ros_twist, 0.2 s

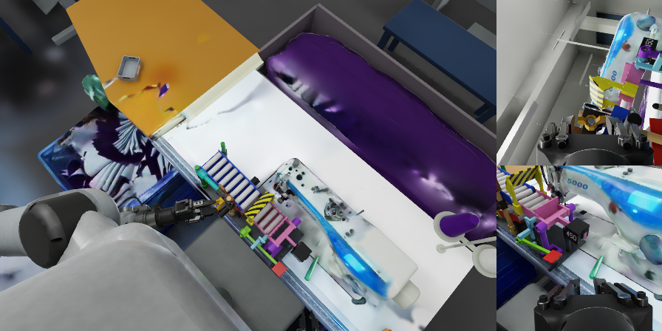R 203 -197 123, 55 51 -66, 68 -74 0, 23. L 216 188 157, 80 -55 24, 6 -33 -94, 49. Camera 137 -34 1086, 24 25 -94, 73 -69 0

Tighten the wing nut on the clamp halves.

right_twist: {linear: {x: 0.000, y: 0.000, z: 0.000}, angular: {x: 0.00, y: 0.00, z: 0.00}}
right_gripper: {position: 0.023}
left_twist: {linear: {x: 0.000, y: -0.003, z: -0.002}, angular: {x: 0.02, y: -0.18, z: -0.62}}
left_gripper: {position: 0.049}
